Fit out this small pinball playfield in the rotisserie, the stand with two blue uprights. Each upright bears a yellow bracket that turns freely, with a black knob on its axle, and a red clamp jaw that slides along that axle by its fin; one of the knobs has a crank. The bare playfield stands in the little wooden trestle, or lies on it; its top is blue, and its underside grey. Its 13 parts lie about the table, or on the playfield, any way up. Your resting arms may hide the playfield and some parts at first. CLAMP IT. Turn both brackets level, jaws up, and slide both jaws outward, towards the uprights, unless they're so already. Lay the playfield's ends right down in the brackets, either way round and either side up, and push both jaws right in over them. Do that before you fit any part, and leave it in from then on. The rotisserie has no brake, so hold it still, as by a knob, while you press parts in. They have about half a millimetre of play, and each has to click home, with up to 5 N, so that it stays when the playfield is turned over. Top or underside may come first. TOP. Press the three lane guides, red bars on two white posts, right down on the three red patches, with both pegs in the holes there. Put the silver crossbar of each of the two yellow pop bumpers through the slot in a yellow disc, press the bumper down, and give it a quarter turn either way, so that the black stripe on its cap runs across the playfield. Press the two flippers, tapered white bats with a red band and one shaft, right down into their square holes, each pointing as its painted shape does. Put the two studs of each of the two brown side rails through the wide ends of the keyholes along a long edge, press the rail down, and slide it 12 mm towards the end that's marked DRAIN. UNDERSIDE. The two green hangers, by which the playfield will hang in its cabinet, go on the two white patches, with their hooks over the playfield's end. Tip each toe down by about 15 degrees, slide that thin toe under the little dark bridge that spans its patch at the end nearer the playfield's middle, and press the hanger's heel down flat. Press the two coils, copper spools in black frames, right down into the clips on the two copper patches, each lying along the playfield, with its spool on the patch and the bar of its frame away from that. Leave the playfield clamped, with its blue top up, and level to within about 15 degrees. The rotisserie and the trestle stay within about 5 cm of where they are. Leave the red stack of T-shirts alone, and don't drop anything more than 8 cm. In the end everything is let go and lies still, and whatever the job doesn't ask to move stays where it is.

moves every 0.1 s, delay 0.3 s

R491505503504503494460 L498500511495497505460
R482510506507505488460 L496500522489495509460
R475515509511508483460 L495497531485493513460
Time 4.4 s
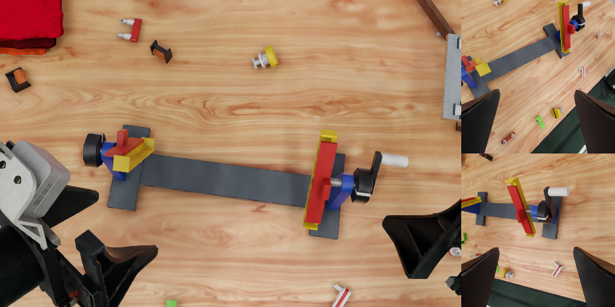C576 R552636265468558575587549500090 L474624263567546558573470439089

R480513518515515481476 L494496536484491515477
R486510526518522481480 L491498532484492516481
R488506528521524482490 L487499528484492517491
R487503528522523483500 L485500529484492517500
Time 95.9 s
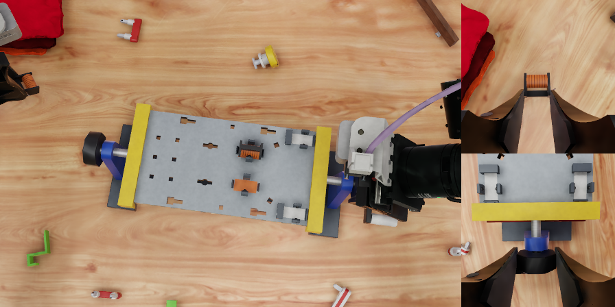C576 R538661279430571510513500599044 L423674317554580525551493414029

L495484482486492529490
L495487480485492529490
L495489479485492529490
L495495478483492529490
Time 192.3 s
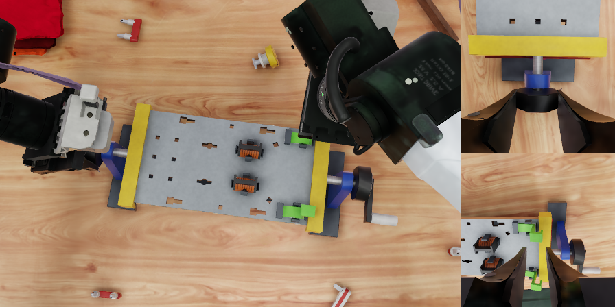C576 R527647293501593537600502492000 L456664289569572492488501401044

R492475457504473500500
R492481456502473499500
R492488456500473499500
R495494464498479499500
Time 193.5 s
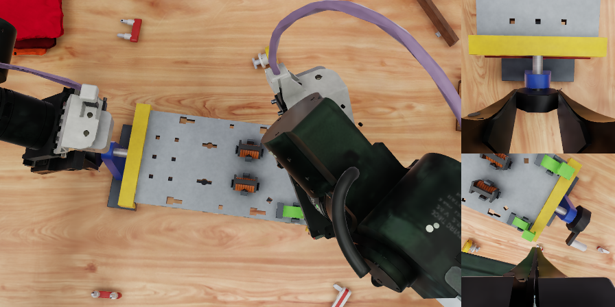C576 R524644272489592538593495537000 L456664289569572492488501401044

R494506496501498505500
R494506496500498505500
R494503496500498505500
R494500496500498505500
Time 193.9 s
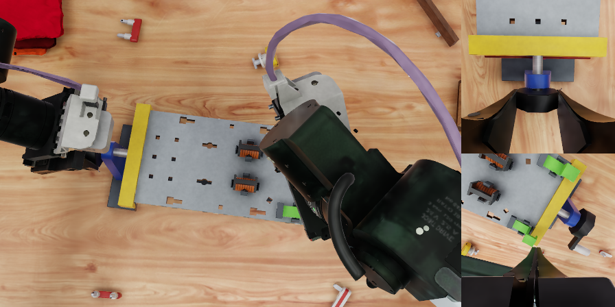C576 R524646272489591539593495537000 L456664289569572492488501401044

R494499495500498505500
R494499495500499505500
R495499495500499505500
R495499494500499505500
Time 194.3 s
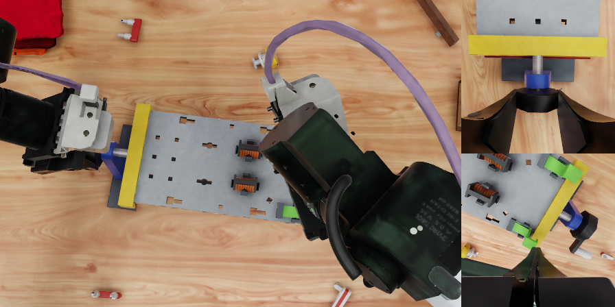C576 R524647273489591539593496537000 L456664289569572492488501401044

R495498495500499504500
R496497496500499503500
R497498498
R498500500
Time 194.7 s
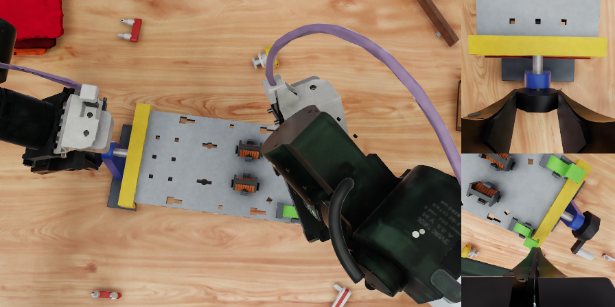C576 R523647272486591539592498538000 L456664289569572492488501401044

hold
hold
hold
R500504500
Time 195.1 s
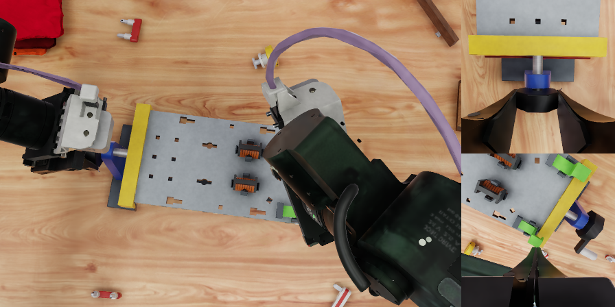C576 R522647271484591539592499539000 L456664289569572492488501401044

R501508500
R501511500
R501513499500501500500
R501511500
R500509500
R500507500
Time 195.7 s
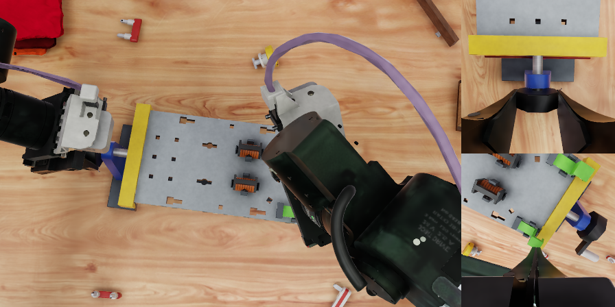C576 R523650271485591538592499539000 L456664289569572492488501401044

R500506500
R501506499500501500500
R502506498
R502506498499501499500
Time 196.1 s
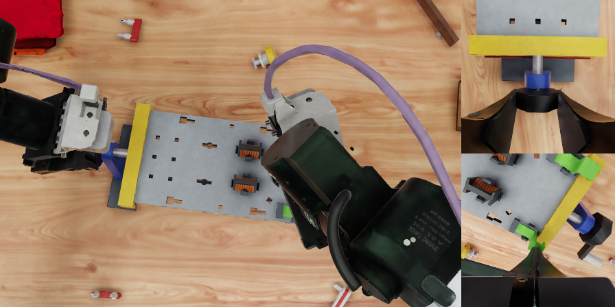C576 R523653270485591538592499539000 L456664289569572492488501401044

R503507497
R504509496498501498500
R504511496497501497500
R505513495496501496500
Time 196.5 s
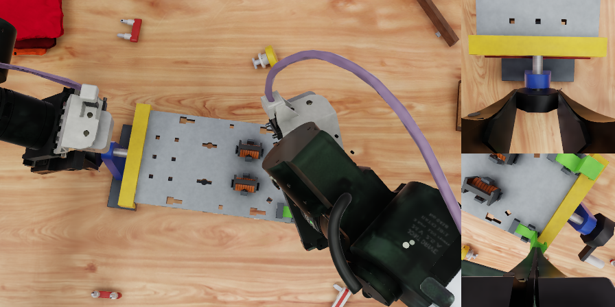C576 R523653270484591539592499539000 L456664289569572492488501401044

R506515494496501496500
R506515494496501496500
R506514494496501496500
R506514494496501496500
R506514494495501496500
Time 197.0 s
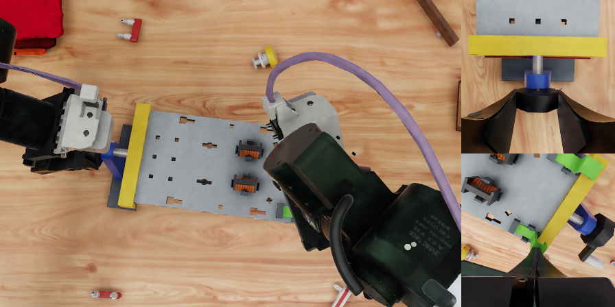C576 R523653270484591539592499539000 L456664289569572492488501401044

R506514494495501495500
R506515494495501495500
R506514494495501496500
R505514494496501496500
R506514494496501496500
R506514494495501496500
R505514494495501495500
R505514494495501495500
R505514494495501495500
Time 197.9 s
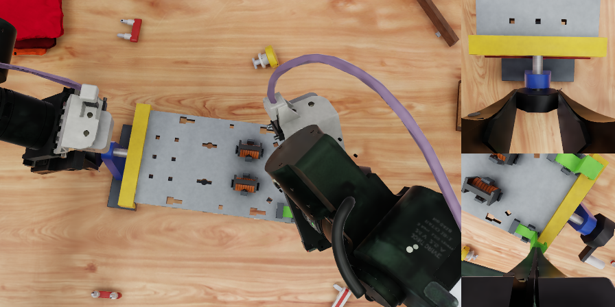C576 R523653270484590540592500539000 L456664289569572492488501401044

R504504496496501496500
R503495497497501497500
R502486499498501498500
R500476500499501499500
R499464504501501500500
R496453510503500502500
R498456524503500502500
R503465534
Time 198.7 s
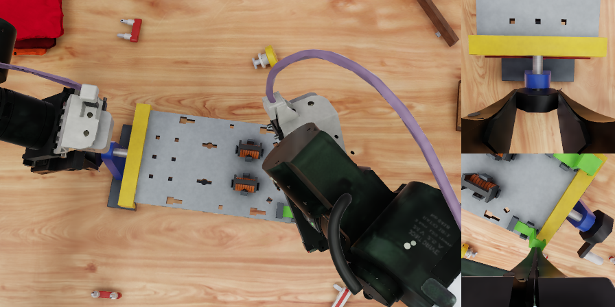C576 R523651270486592538592498539000 L456664289569572492488501401044

R508475539
R513483544
R512484544
R510484543501496500500
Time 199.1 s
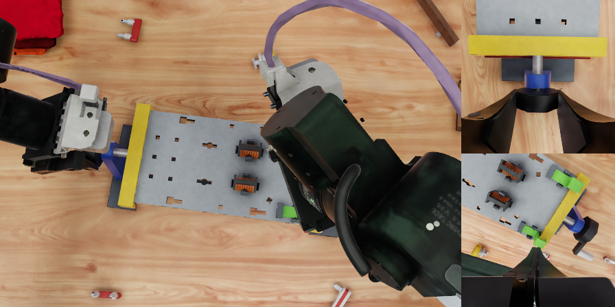C576 R522641280485591540593500536000 L456664289569572492488501401044

R507485532501496500500
R505494523502496500500
R504501515502496500500
R504505514502497501500
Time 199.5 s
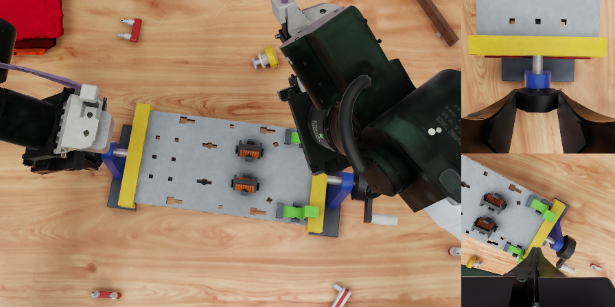C576 R524640291486591539593499536000 L456664289569572492488501401044

R504507515502498501500
R503509513
R501508511503498501500
R500506510503498501500
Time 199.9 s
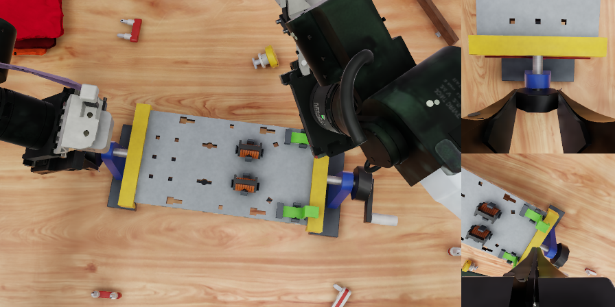C576 R525643293486592537593499537000 L456664289569572492488501401044

R500504510503498501500
R500502510504499502500
R500503510504499502500
R501502508503499501500
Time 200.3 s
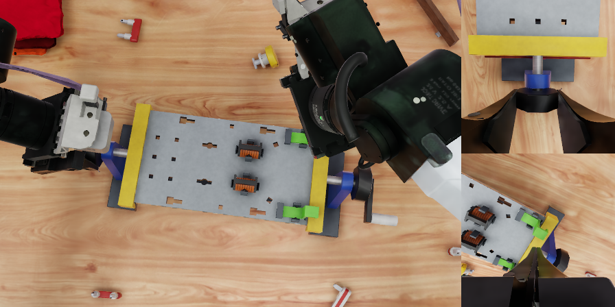C576 R525647293486592537593499538000 L456664289569572492488501401044

R501496509504499501500
R501492510504499502500
R501492509504499502500
R501493508503499501500
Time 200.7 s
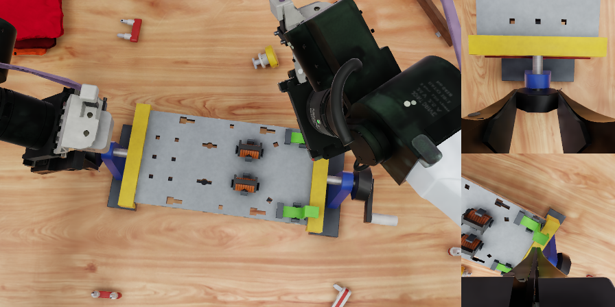C576 R525649293486592537592499538000 L456664289569572492488501401044

R502493508503499501500
R502493507503499501500
R501493506503499501500
R499493504
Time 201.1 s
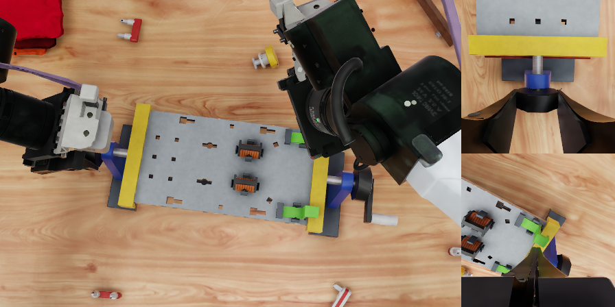C576 R525649294486592537592499538000 L456664289569572492488501401044

R498494503
R498494502
R498494502
R498494501
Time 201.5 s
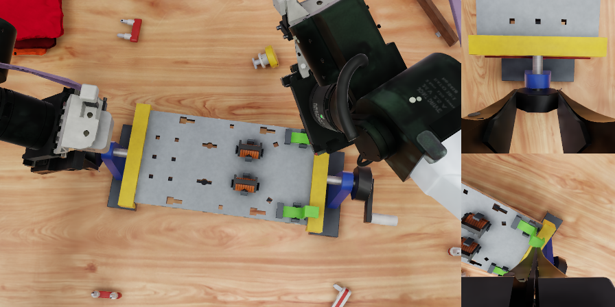C576 R526649295485591538592498539000 L456664289569572492488501401044

R499495501
R499497500
R500498500
R500498500
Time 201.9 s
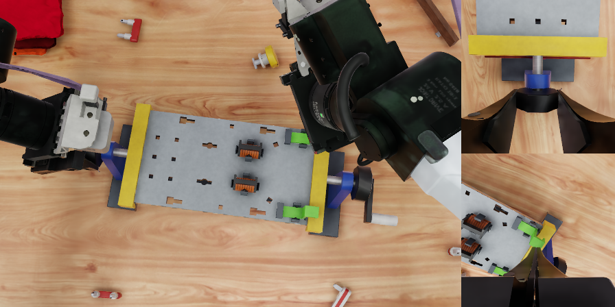C576 R526648296485591539592499539000 L456664289569572492488501401044

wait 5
R500502499
R500506499
R501510499500501501500
R501515498
R503520495
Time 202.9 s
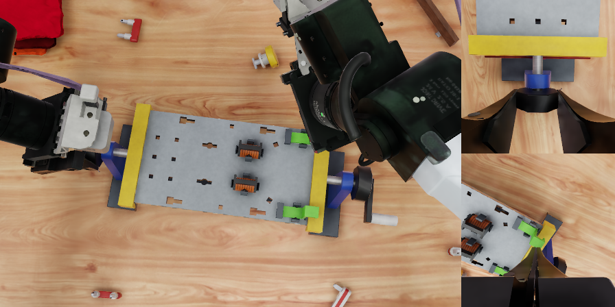C576 R525648296484590540592499539000 L456664289569572492488501401044

R504522494497501499500
R504522494496501498500
R504520494496501498500
R504519493496501498500
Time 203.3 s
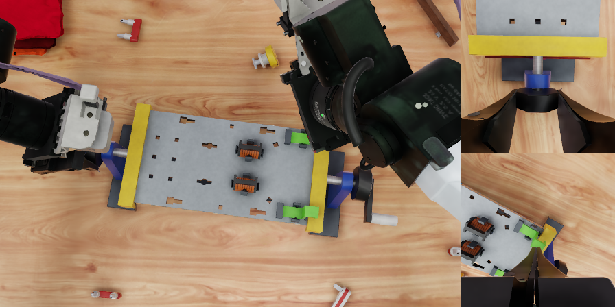C576 R525649296483589541592500539000 L456664289569572492488501401044

R505521492495501497500
R506521491494501497500
R506520491494501497500
R506522490493501497500
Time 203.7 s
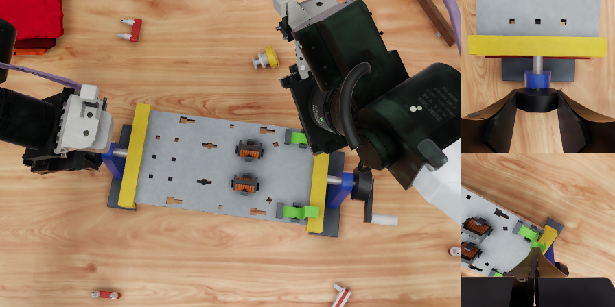C576 R525651296483590541592499539000 L456664289569572492488501401044

R506524490493501496500
R506522490493501496500
R506521491494501496500
R506521491494501497500
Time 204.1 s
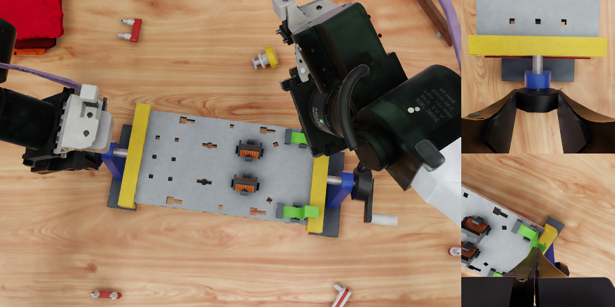C576 R525651295483590540592500539000 L456664289569572492488501401044

R506521491494501497500
R505520492494501497500
R505518493495501497500
R504516494495501497500
R504514495496501498500
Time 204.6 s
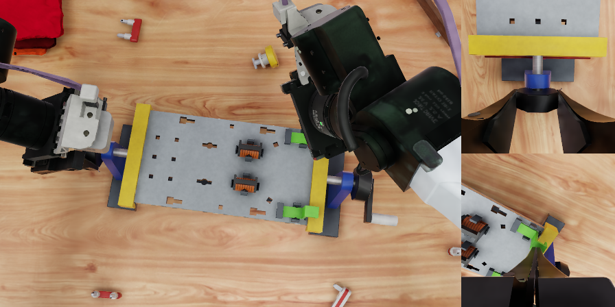C576 R526653294484591539592499540000 L456664289569572492488501401044

R504513495496501498500
R503513495496501498500
R503513495495501497500
R503513495495501497500
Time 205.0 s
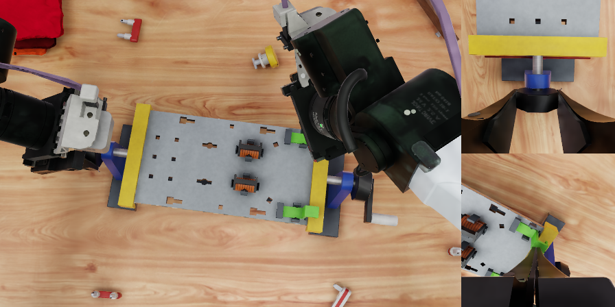C576 R526653294484591539592499539000 L456664289569572492488501401044

R503513495495501497500
R503513495495501497500
R503513495495501497500
R503513495495501497500
R503513495495501497500
R502505496496501498500
R501497498497501499500
R501488499498501499500
R500480500499501500500
R499473502501501500500
R498467505503501502500
R498474504
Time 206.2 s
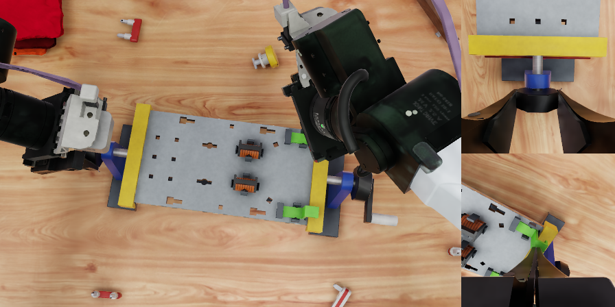C576 R526652294485591538592499539000 L456664289569572492488501401044

R499482502
R500489501
R500490501
R500489502
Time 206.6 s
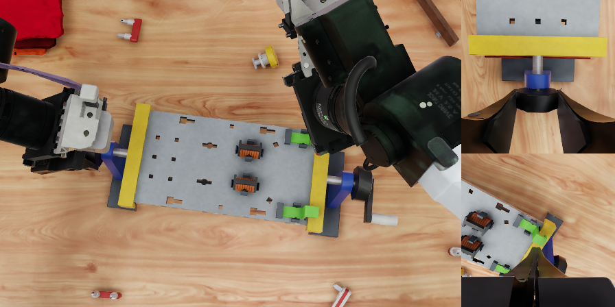C576 R526647295483590540592500539000 L456664289569572492488501401044

R499489503
R499490503
R500494502
hold
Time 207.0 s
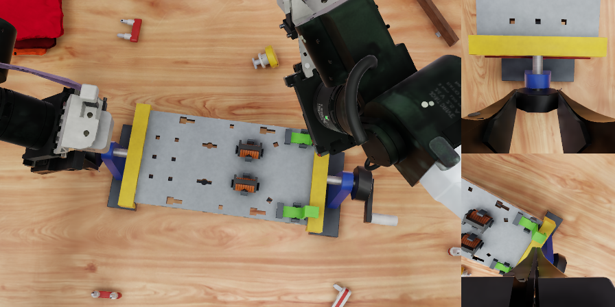C576 R526645295483590540592500539000 L456664289569572492488501401044

hold
hold
hold
hold
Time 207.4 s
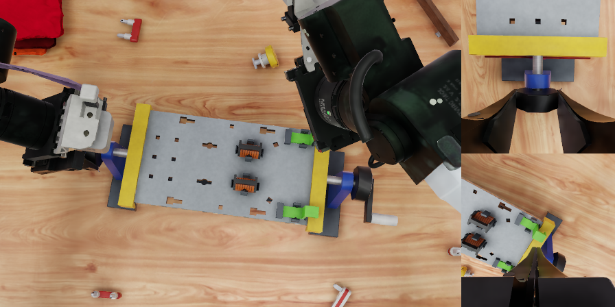C576 R526644295483590540592500539000 L456664289569572492488501401044

R506496493501492501534 L500501500500500500521
R512492486502485502534 L500500500500500500521
R518489479504478503529 L490490501500500500520
R521486473506473504500 L479479502
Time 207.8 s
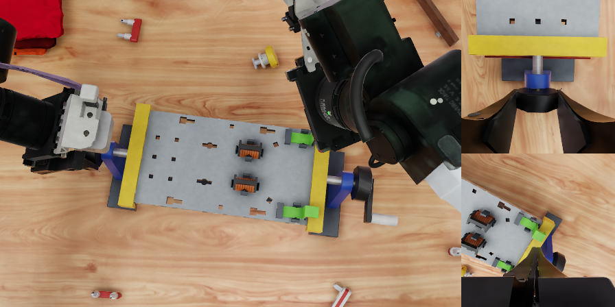C576 R526644295483590540592500539004 L456664289569572492488501401044

R513487480506477504500 L481479502
R510494483506476504500 L477473503499499500500
R508503484505475504500 L479472500497498500500
R509510483503478503500 L482473499496499501500
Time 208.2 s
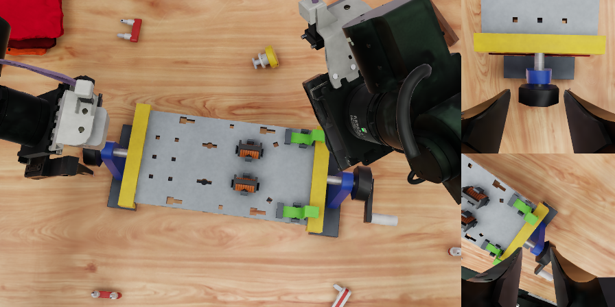C576 R533640289473588539584502554033 L452658292570572495490504401064

R509507483504478504500 L488471504496494501500
R506503485507477505500 L495471506493490502500
R506504485507477505500 L500471510492487502500
R509507482507474505500 L502470518491481502500
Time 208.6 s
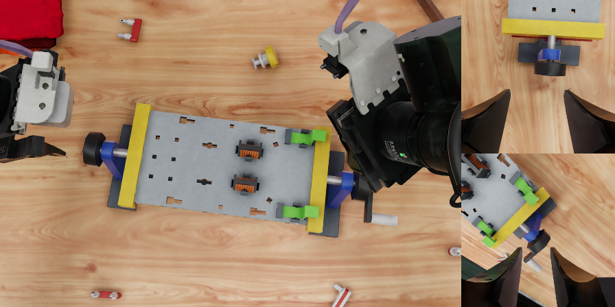C576 R537642285466588534575504565033 L448649295570572500493506400064

R511508479507471506500 L504475522490477503500
R513511476507469507500 L504491526489474504500
R513513474507467507500 L505506530489472505500
R512519470507465507500 L503523535490470506491
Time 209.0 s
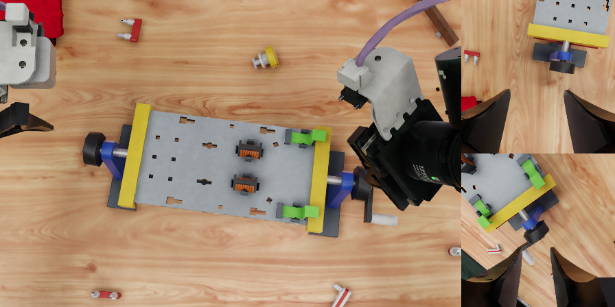C576 R543643280456585530561504579033 L449635301569572511511504401064

R511525468506464507500 L502533542493469506491
R511532466505464507500 L501539546494469506493
R511534466505464508500 L501544548495469506500
R503524473505472507500 L500543551497468507500
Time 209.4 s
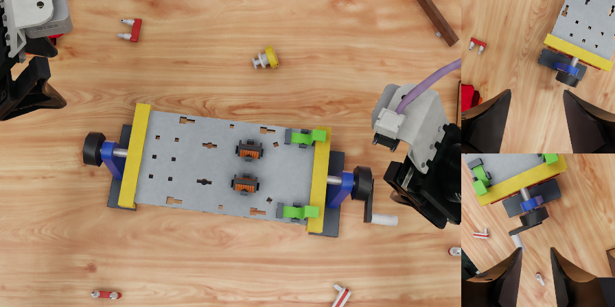C576 R550647275447581523542501591033 L451636307564574519532497405056

R496513480504479507500 L500543550498468507500
R490504487503486506500 L500541550499468507500
R489502489501490506500 L500540551499468507500
R490503489499493505500 L499541551499468507500
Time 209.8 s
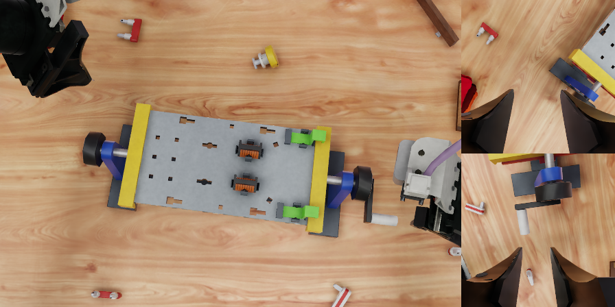C576 R555655269441580513521499598033 L453647317555578530556492418055

R491503488498495505500 L499540551499467507500
R492504489497496504500 L499535553501467507500
R495503492498498503500 L499528554504467507500
R497500496 L497517543505475506500
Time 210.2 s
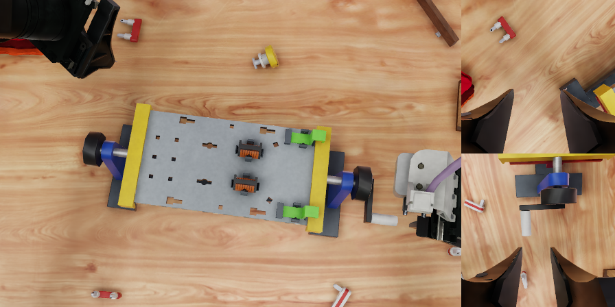C576 R554655268438577511514498599033 L456661328540584537578490439055

R499499498 L497516540505477506500
L496515537504479506500
L497516538504479506500
L497515529504484506500
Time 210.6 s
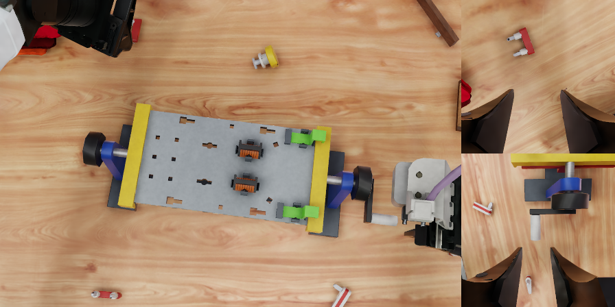C576 R553656266436576509513499599033 L457668338527586543590493458055

L496516522503486506500
L495512520503488505500
L495509523504488505500
L495510522503489505500
